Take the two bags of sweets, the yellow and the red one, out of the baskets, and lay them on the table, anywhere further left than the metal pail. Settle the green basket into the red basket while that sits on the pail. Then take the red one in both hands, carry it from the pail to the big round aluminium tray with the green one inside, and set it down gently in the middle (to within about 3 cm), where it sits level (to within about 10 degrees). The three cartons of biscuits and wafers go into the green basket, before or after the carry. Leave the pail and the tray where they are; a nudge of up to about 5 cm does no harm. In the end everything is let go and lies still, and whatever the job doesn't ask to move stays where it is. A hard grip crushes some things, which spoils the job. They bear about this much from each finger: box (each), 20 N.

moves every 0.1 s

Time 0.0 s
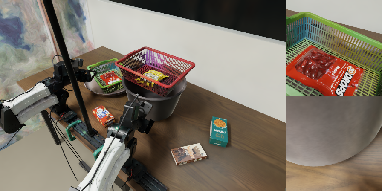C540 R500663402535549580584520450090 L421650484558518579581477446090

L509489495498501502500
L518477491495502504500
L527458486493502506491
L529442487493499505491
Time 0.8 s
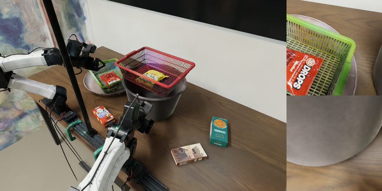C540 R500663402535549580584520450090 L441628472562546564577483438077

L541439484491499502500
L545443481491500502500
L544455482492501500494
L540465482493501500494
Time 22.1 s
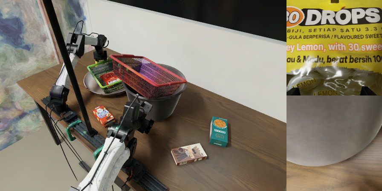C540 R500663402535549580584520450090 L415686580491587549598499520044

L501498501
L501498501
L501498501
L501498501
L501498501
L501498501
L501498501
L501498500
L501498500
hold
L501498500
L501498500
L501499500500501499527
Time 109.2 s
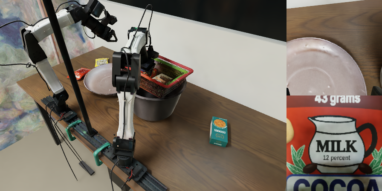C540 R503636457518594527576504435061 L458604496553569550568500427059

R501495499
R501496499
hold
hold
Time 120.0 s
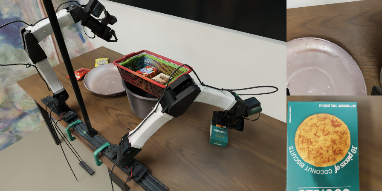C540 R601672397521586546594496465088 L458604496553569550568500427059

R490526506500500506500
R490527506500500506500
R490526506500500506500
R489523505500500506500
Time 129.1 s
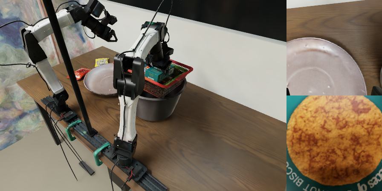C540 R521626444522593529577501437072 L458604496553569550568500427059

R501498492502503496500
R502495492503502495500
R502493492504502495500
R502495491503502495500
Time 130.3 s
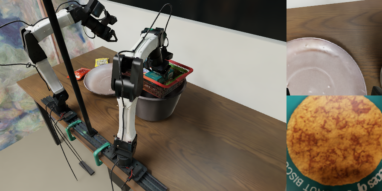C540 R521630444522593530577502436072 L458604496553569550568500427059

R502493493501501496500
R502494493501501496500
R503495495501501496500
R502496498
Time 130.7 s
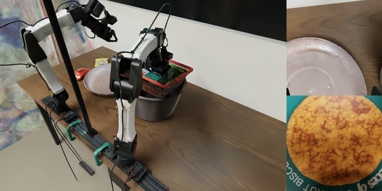C540 R521630442525592530576500435072 L458604496553569550568500427059

R502496500
R501498501
hold
hold
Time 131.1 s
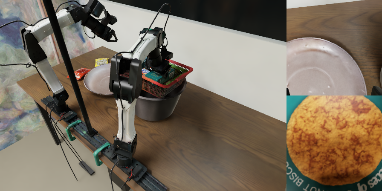C540 R521629442526592530576499435072 L458604496553569550568500427059

hold
hold
R499499500500500501518
R499499500500500501518
R499499500500500501510
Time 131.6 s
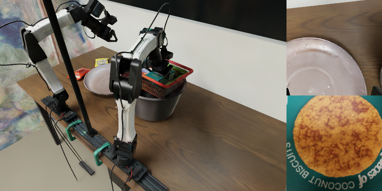C540 R521629442526592530576499435088 L458604496553569550568500427059

hold
R500500501
R500500501
R500486501 L512503499497498499500
R500472501 L524506498494497498500
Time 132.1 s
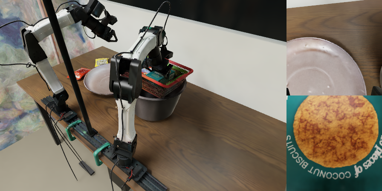C540 R521625440526592530576499435088 L459604496553569549568499427059

R504465500503500501500 L537509498491495497500
R507470497503500503500 L542510496489494497500
R507478495503500505500 L539507496490493496500
R513483488504500506495 L537506497490492496500
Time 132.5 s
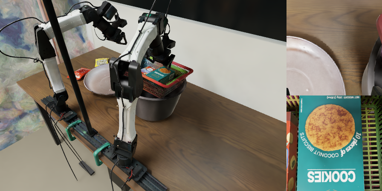C540 R522612437526590535575504434088 L472608494553573543570490430059

R516488480504499508495 L536505497490492496500
R517489473505498509495 L538506497490492496500
R510489481505496506495 L527505498493493497500
R507488479508495505495 L528505497492493497500
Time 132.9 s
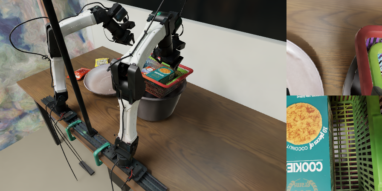C540 R528608429521590537572511432081 L483611493552576538574482435059

R509491474509495506495 L531504497491493497500
R512495468508496508495 L536505496491493497500
R506500477505495507495 L528508496493494498500
R501509484504494509495 L517505497495496498500
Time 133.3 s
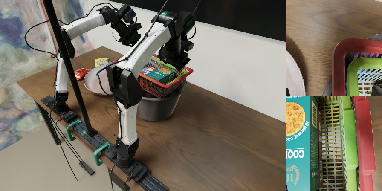C540 R532604419519587545571519432074 L492614493551578535577476441059

R499514486504494509495 L507500498498497499500
R500515484504496509495 L504497498
R499511487504496508495 L504498498
R499509491504496506495 L504501498
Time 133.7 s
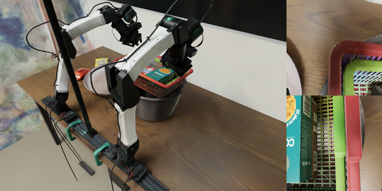C540 R533607413513587547570526433067 L492613493552578535578474442059

R499509493504496506495 L504502498
R499509494503496506495 L502502499
R499509494503497506495
R499509494503497506500
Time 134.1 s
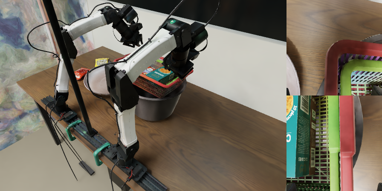C540 R534607410510586550569530435061 L493613492551578535578474443059

R499510493502497506500
R498508496502497505500
R497507499502497504500
R497506500501497503500
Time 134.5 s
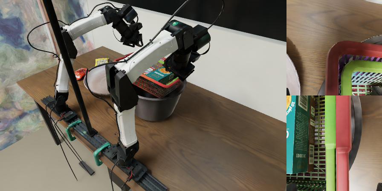C540 R534608409508586551569532436060 L493613492551578535578475443059

R498506500501498503500
R498506500501499503500
R499506500501499503500
R499505500
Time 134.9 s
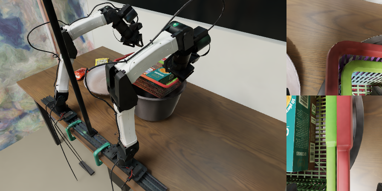C540 R534609409506586551569534436060 L493613492551578535578475443059

R500503501
hold
hold
hold
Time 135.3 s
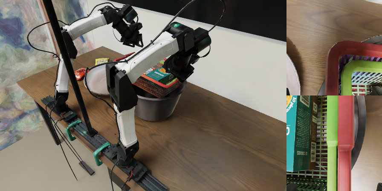C540 R533610409505585552569535437060 L493613492551578535578475443059

hold
hold
R499507500498500500500 L503508499499501499500
R497512501497500501500 L505514499
R495515500496500501500 L505519498499501499500
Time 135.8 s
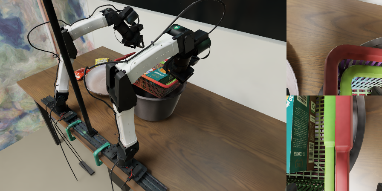C540 R533612409504586552569535437060 L495616493552578535578474443059

R496512500496501501500 L501514495
R497510501497501500500 L499507495
R499509501 L497500496499501497500
R499509501 L497497497500501496500
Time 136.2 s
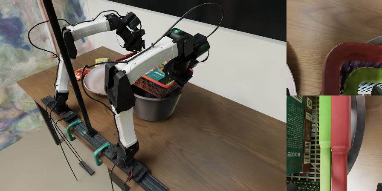C540 R533615409504586551569535437060 L497622493551579534578475442059

R499509501 L496498497500501496500
R499509502 L496498497499500497500
R499508502 L496497497
R499505501 L496494497499500497500
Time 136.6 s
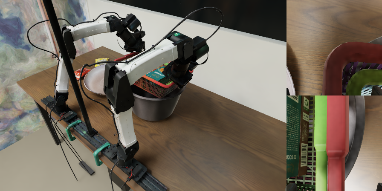C540 R533618410503586551569535436060 L497624493551579535578475442059

R499503500 L496494497500501497500
R499502500 L496494497
R499502500 L495493496
L495491496499501497500
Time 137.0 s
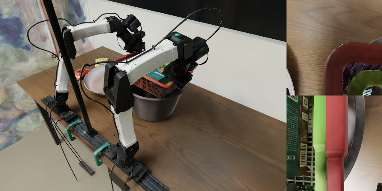C540 R533618410503586551569535436060 L497625493551579535578475443059

L495491496499501497500
L496491497
L497494499
hold
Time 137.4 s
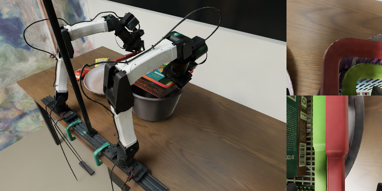C540 R533618410504587549569533435060 L496622492554577534577473442059

L500502501
L500503500
hold
hold
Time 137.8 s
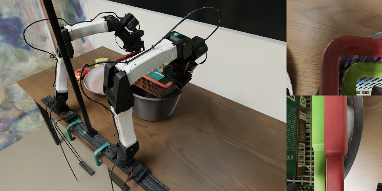C540 R533618410504587549568533435060 L496623492554578533576472442059

hold
hold
R499499500500500500460 L500500501500500500460
R499499500500500500460 L500500501500500500460
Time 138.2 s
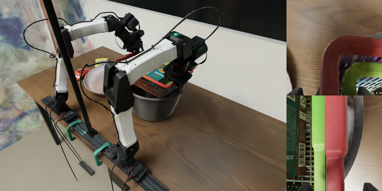C540 R533618410504587549569533435031 L496623492554578533576472442030

R500499500500500500460 L500500501500500500461
R500500500500500500479 L500500501500500500479
R500500500500500500488 L501500500500500500488
R500500499500500500488 L501499500500500500488
R500500500500500500488 L501499500500500500488
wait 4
R499494498501500498490 L499492499502500498490
R497488497503500496490 L498484498503500496490
R495480496505500494490 L496474498505499494490
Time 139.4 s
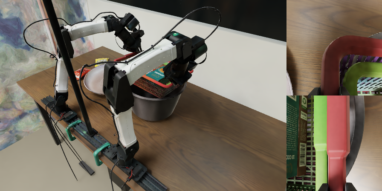C540 R533618410505587549569533435013 L496622492554577533576472441013

R494473495506500492490 L493464497507499493490
R487470499508500492490 L485459501508499491490
R483469504509499491490 L480457505509498490490
R474475514507500492490 L471464514508499492490
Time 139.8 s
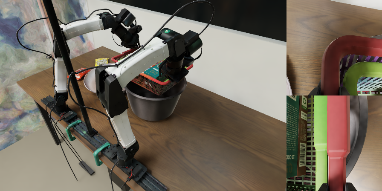C540 R529612409511584553570531436013 L493614492559572536573470439013

R467483522505500494490 L465474521506499494490
R471492519503501498490 L471486518504500497490
R471496517 L475493518502501498490
R470497519501503500490 L474495521501502498490
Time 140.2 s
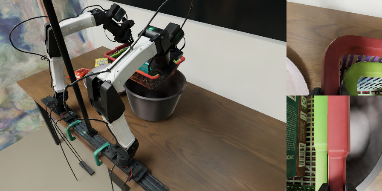C540 R519610416514582555571530437013 L484611499561570538573470438013

R466496523 L470493523502502498490
R464495523502502499490 L469490523502502497490
R464494522502503499490 L469490523502502497490
R465495521502503499490 L470491522501502497490
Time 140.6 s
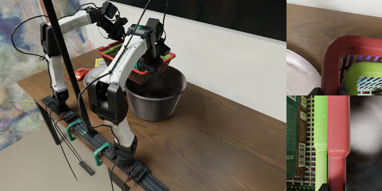C540 R507609425516582555570530435013 L474611508562569537571470436013

R465496522 L469493522501502498490
R466497525501502500490 L468493523
R467497526 L468494525501501497490
R468494528501502499490 L469492526501501497490
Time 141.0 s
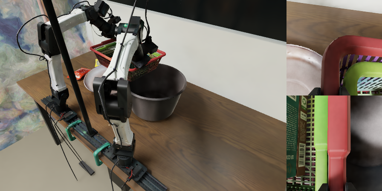C540 R495610432516582555569531434013 L463611517562570535571471435013

R467493528501502498490 L472490527501502496490
R468493527501503498490 L474490527501502496490
R470494527502504498490 L478490527501503496490
R470495527501504498490 L478492528501503496490
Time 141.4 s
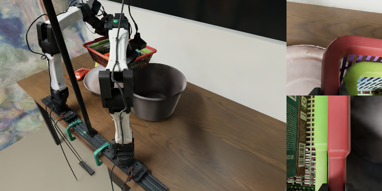C540 R483610441516582555568531433013 L452611526562570535570471435013

R470495527501503498490 L478492527501503496490
R470495529501503498490 L477492528501503495490
R469496529501503498490 L477492528501503496490
R470497529502503498490 L478492528501503495490
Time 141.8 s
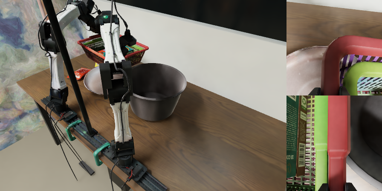C540 R471610450517582554567531432013 L442611535562571533569471433013

R469499529502504498490 L478494528501503495490
R469501529501504498490 L478496528501503495490
R469502528501504498490 L478497527501503495490
R472511527502504498490 L482505526501503495490
